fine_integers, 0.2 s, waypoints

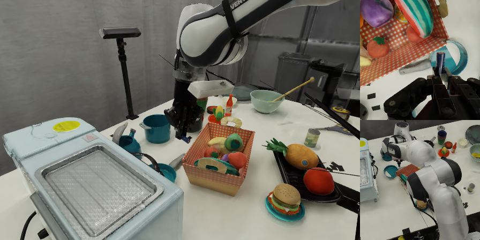R 709 117 156, 1 16 -99, 15 98 16, 13. Camera 362 545 502, 56 -68 -47, -77 -64 1
70868,11706,15631,-2364,-31175,-2571,1349

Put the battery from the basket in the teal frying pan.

73647,14656,14686,-3084,-31171,-2692,0
